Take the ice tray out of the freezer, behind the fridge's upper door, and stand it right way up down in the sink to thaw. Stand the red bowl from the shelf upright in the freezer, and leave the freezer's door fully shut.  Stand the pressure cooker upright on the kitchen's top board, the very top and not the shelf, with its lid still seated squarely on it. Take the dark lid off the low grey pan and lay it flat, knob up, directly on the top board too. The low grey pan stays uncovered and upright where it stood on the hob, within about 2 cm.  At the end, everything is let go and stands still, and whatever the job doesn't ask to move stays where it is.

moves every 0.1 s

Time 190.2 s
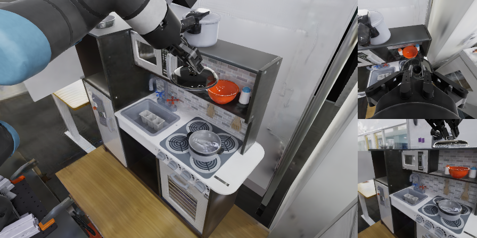C539 R511558370555575537556500417028

R500497500
R499498500
hold
hold
hold
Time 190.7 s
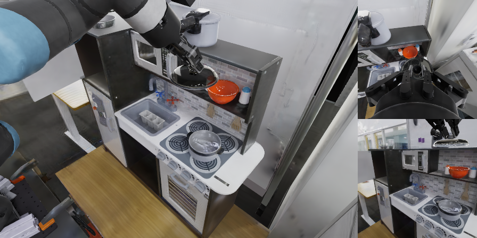C539 R511557370555575537556500417028

hold
R505498503
R519494512
R538489525
R555488540
R564490552
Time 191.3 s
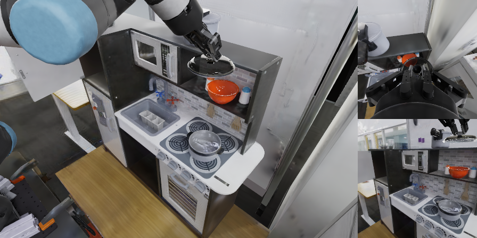C539 R525553380555574537556500417028

R566495562
R562500567
R552505566
R539508556
R524508538
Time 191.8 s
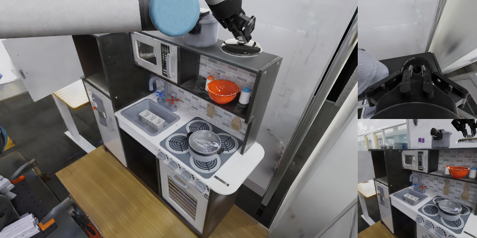C539 R548552405556574537556500417028

R511506518
R503504506
R500504501
R500504501
R501503500
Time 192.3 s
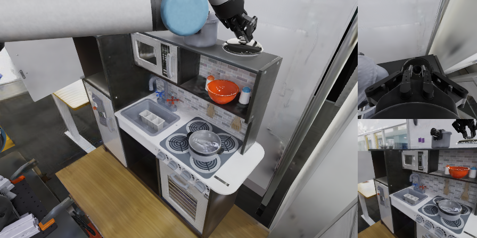C539 R551553409555575537556500417028

hold
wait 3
R500504500
R500509500
R500510500
R500508500
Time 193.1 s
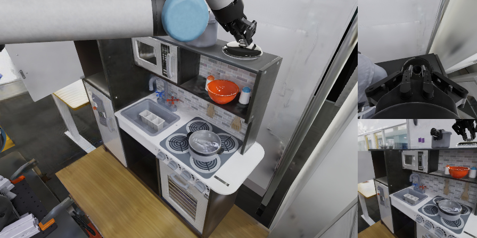C539 R551556409555575537556500417028

R500504500
R500503500
R500502500500500500520
R500502500500500500520
R500502500500500500520
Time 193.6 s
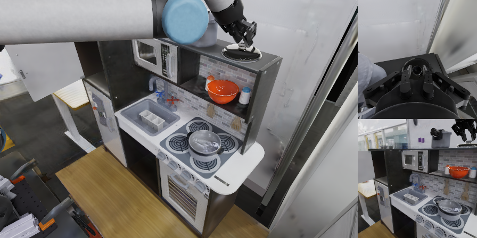C539 R551557409555575537556500417041

R500501500500500500513
R496495498
R491488495
R485478490
R481471487
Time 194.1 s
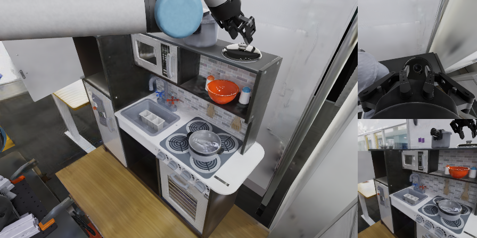C539 R548553407555575537556500417048

R480472484504504498500
R481477482508507496500
R480479479512511494500
R479476477513512494500
R477475476513514494490
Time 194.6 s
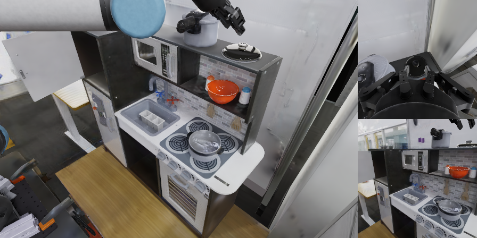C539 R539543399565566539544509411047

R478475476513513494490
R477476476513513494491
R478476475514513494500
R477476476514513494500
R477475476514513494500
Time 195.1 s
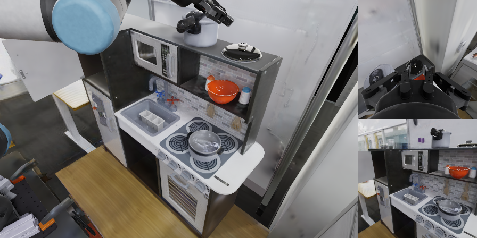C539 R529534389578551537527526407038

R479477478512512494500
R481480479511511495500
R489487487506507497500
R494493493503503498500
R499497499
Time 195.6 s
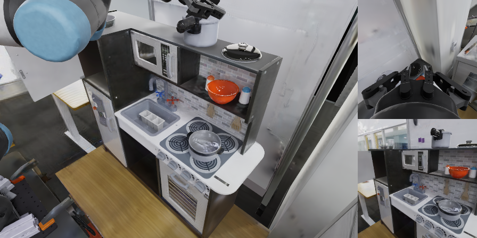C539 R524529383584543533518535408038

R499497499
R499496499
R499497499
R499497500
R500498500
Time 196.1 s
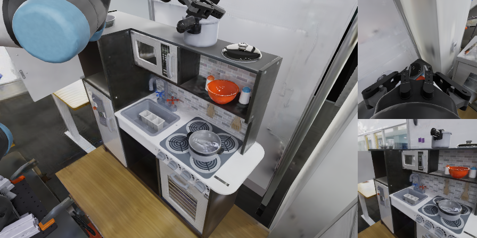C539 R524528383584543533518535408038

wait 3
R503507501
R511529503
R521560506
R526589510
R523606512
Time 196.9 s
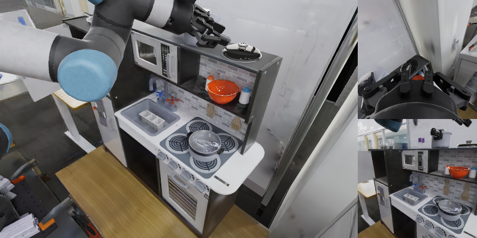C539 R531549385585542533518535408038

R514611512
R505604510
R498585508
R496557506
R496529503
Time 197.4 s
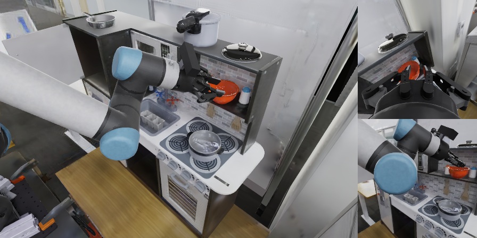C539 R533585388585542533518535408038

R498511502
R499506501
R499505501
R499504501
R499504501
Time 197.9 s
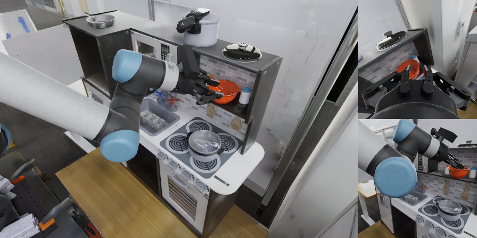C539 R532586388585542533518535408038

R500503501
R500503500
hold
hold
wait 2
R502506499
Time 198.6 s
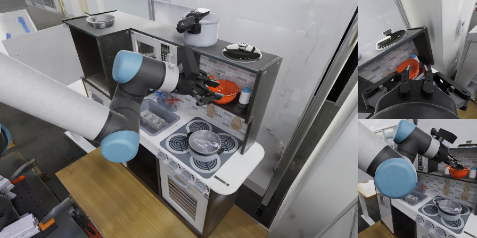C539 R532587389584542533518535408038

R504511497
R504513497
R508510499
R511508503
R515507505
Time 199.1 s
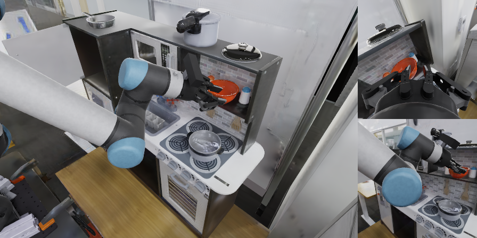C539 R535592388584543533518535408038

R514506505
R512504504
R510503504
R510502504
R508501504
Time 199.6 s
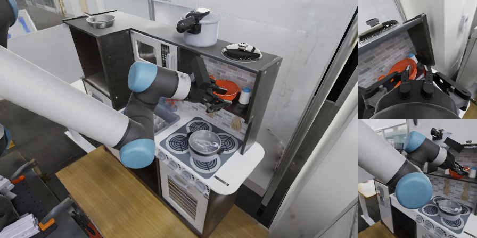C539 R540595390584543533518535408038

R506500502
R503499501500500500462
R502499501500500500462
R501498501500500500463
R501498500500500500479
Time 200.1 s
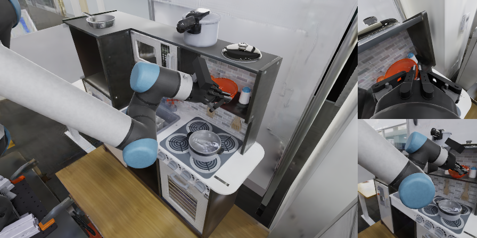C539 R541595391584543533518535408007

R501498500500500499493
R501497500500500499493
R496493495500500499493
R490489489
R479483489
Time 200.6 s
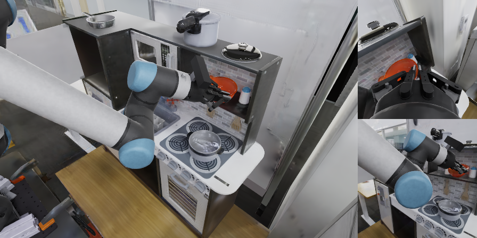C539 R539593389584543533518535408007

R471480493
R459473496
R451469496
R446465496
R445466496
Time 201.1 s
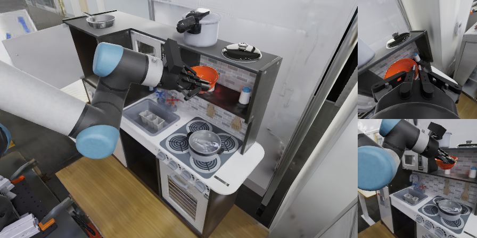C539 R520581387584542533518535408007

R449468496
R453471496
R472483498
R487492500
hold
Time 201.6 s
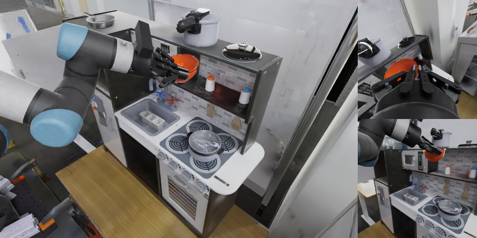C539 R506572386585542533518535408007

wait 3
R493502507
R477509525500497501493
R451520549500494501493
R423529568500490501493
R398535576500489500493
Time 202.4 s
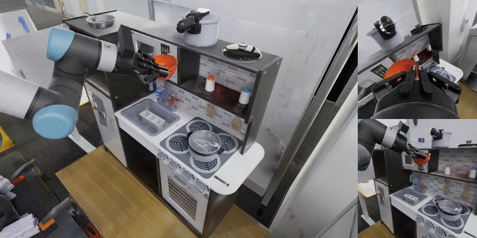C539 R491578400582543538523535409007

R378537574499487500493
R365537563500486500493
R360536546500485500493
R364533526501486500493
R376528509500487499493
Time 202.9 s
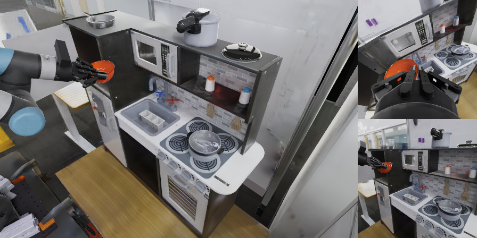C539 R427596427571543556544535417007

R396522497500489499493
R422516491500492499493
R452509491501495500493
R479504495
R495501498
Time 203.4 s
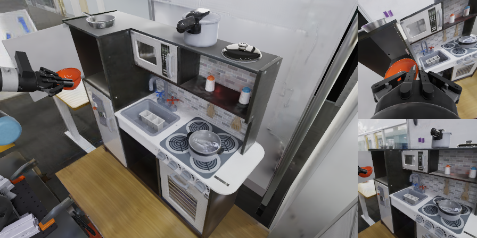C539 R400601424565543563552535422007

hold
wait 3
R502499506
R508499522500498500493
R515499545500497500493
R522502568500495500493
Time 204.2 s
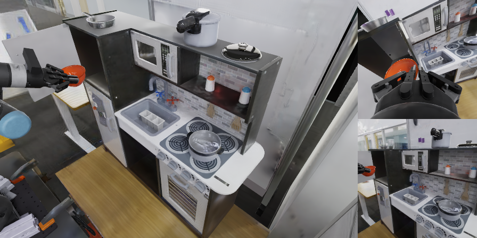C539 R404601434563542565554535424007

R524508586500495500493
R524518597500494500493
R520528602500493500493
R515536600500493500493
R510541592499493500493
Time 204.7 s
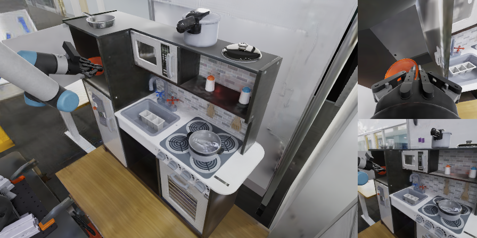C539 R413611477557542571561535429007

R505542578499495500493
R502537560500496500493
R499526537
R499512517
R499504505
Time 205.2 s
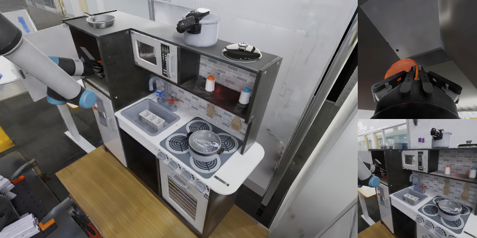C539 R414623497554542573564535432007

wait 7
R500503500
R499507500
R499508500
R499506500
R500503500
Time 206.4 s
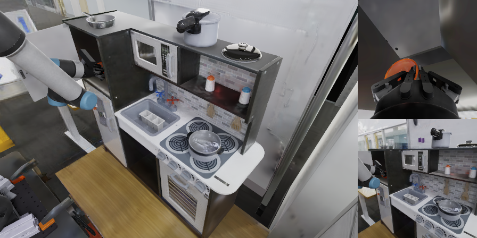C539 R413626497554543573564535432007

hold
R500501500500499500519
R500500500500499500519
R500500500500500500519
R501501499500500500508
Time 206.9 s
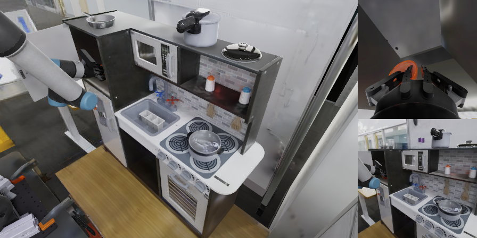C539 R413626497553543573565535432026

R497498495
R494496491
R491493488
R493493489
R492492489
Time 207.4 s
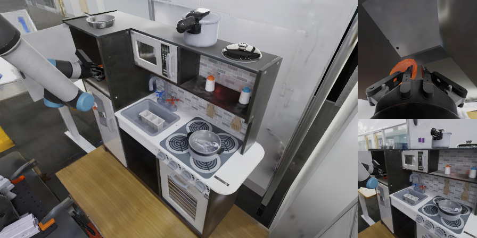C539 R411625494553543573565535433026

R492491488
R490490487
R490490487
R490491487
R490491487
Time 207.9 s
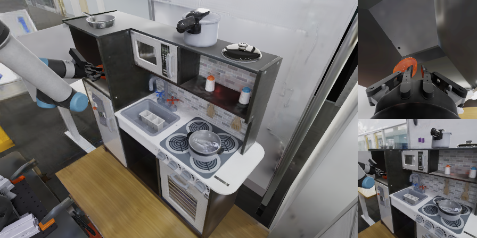C539 R407622488553543573565535433026

R492492490
R494482475497503501500
R497472460493506502500
R486457457492507502500
R477451469493506502500
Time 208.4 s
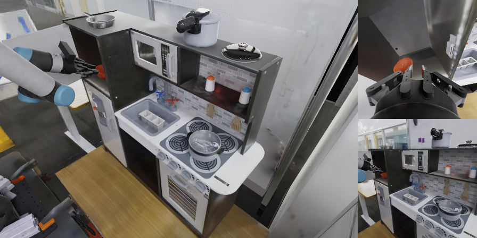C539 R403611476556549566560531426026

R466446481495505502474
R464446485496505502474
R461446488496504501475
R462445488496504501491
R462445489496504502500
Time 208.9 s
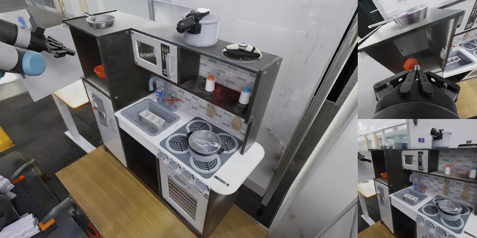C539 R387587469559556558553526420001

R462444489497504502500
R459447493495505502500
R456448497493506502499
R452453506490509504499
R450457511488512505499
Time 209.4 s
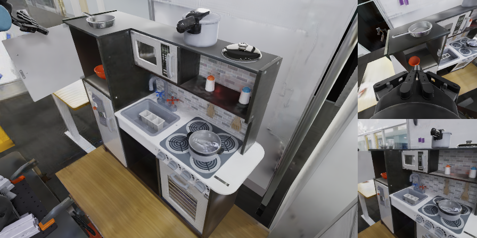C539 R367566468562565544544518412001

R448461516486513505499
R448463518485513505499
R452467518486512505499
R456470516488512505499
R474482509493507502499
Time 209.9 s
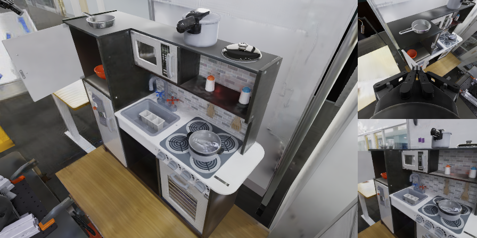C539 R346551476562576517525501403001

R488492504497503501499
hold
hold
hold
hold
R500506500
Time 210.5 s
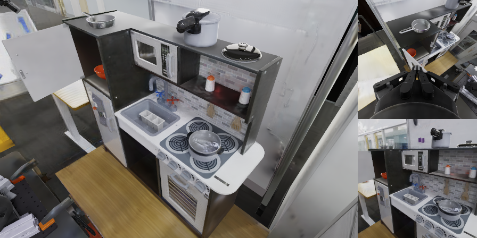C539 R345550476562577515524500403001

R499512500
R499516500
R499516500
R500516500
R499516500
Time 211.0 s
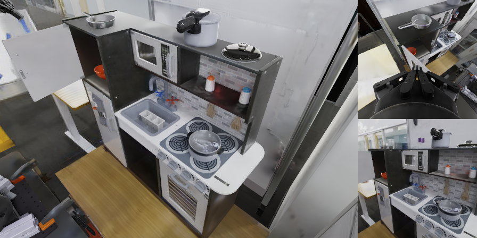C539 R344557477562577515524500403001

R499516500
R499516499
R500511499
R500511499
R500512499
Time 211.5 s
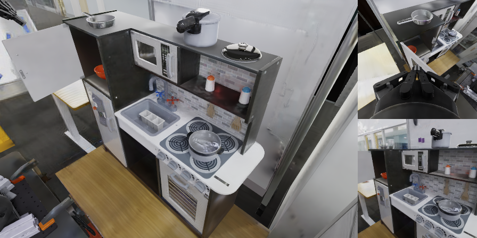C539 R344563477562577515524500403001

R500517499
R500517499
R500517499
R500518499
R500513499
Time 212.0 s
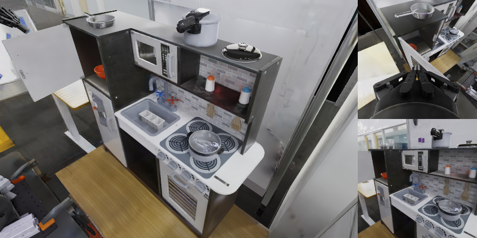C539 R344570477562577515524500403001

R502513498
R504513497
R505515496
R509510494
R512506492
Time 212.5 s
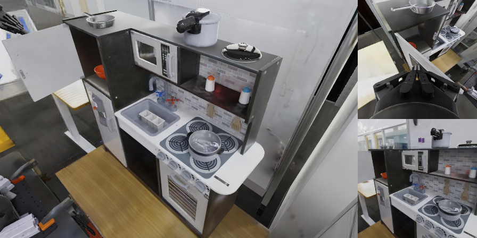C539 R345575476562577515524500403001

R512503492
R511501492500498500499
R512500491500497500499
R515500490500495500499
R515499490500495500499
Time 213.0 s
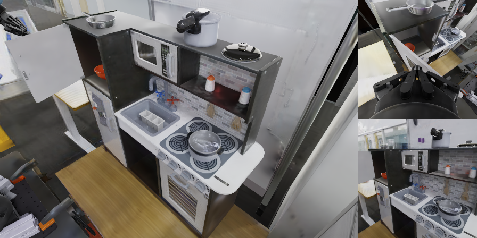C539 R351576472562577518528500404001

R515499490500495500499
R515499490500495500499
R514500490500496500499
R514500492500496500499
R515500493500496500499
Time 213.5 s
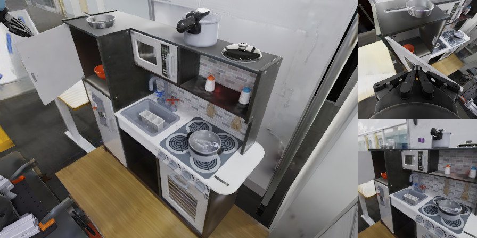C539 R358576469560577522535500406001

R517500494500495500499
R517500493500495500499
R516499493500495500499
R516499493500495500499
R516499494500496500499
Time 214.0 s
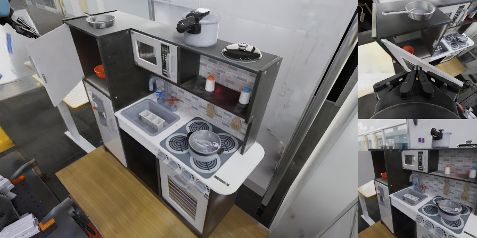C539 R365576466559576527542500409001

R516500495500496500499
R516500497500496500499
R517500497500495500499
R517500498500495500499
R517500497500495501499
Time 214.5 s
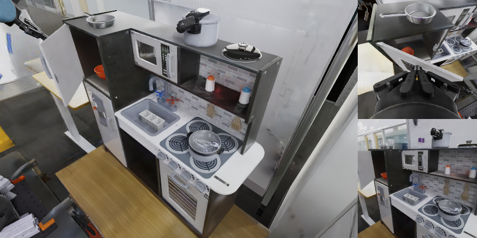C539 R372576465556576531548500413001

R517500497500495501499
R517500497500496500499
R517500499500496500499
R517500501500496500499
R517500501500495500499
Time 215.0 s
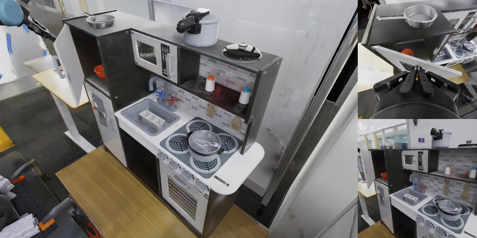C539 R379576466554577535554500416001

R517500501500495500499
R517500501500495500499
R517500502500495500499
R516500502500495500499
R516500503500496500499
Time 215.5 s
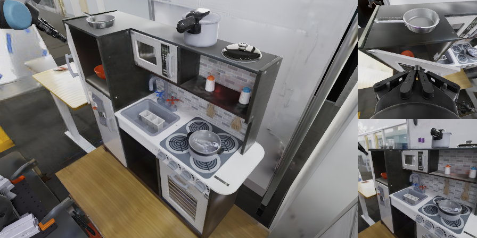C539 R386576467551577539561500421001

R516500504500496500499
R515500505500496500499
R515500506500495500499
R516501506500495500499
R516500507500495500499
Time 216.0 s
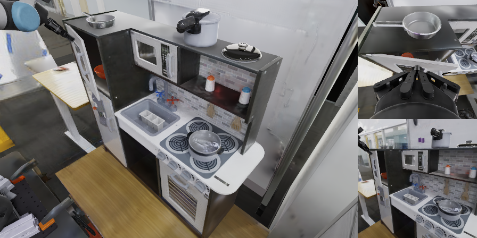C539 R393576470548577543567500425001

R516500507500496500499
R510500505
R510500505500497500499
R510500506500497500499
R511500506500497500499
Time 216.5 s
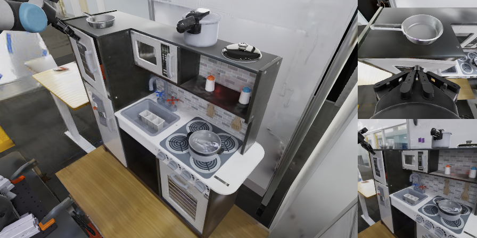C539 R397576472545577545570500429001

R508500505
R505499503500499500499
R503499503
R502499501
R502499501
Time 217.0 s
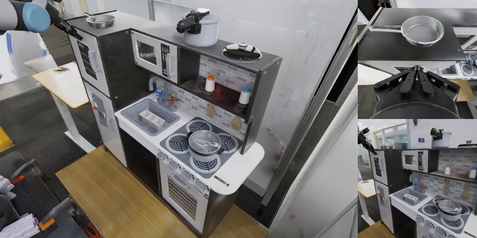C539 R399576473545577546571500430001

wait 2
R496496495
R491491490
R480480479
R473472472
R468465467500499500540
R469463467500499500540
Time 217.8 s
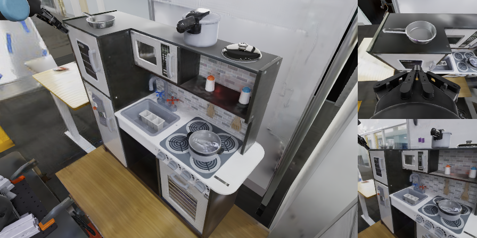C539 R390565463545577546572500430008

R475469473500499500540
R481475480500500500540
R490487490500500500540
R495493496500500500540
R499499499500500500532
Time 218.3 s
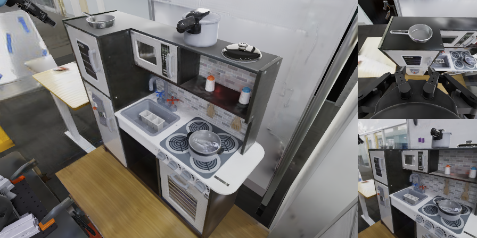C539 R384557457544577546572500431072

R499499499500500500519
R499500499500500500507
hold
hold
hold
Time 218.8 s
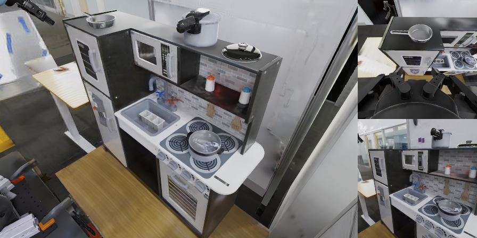C539 R384556457544577546572500431084

hold
hold
hold
hold
hold
